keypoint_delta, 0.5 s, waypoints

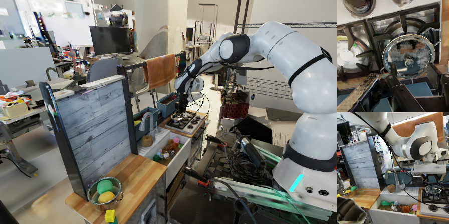R 88 548 1123, -17 97 17, -67 1 -74, 45. Camera 669, 0 44 90, 100 0 0

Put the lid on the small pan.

R538453445501502490508501496
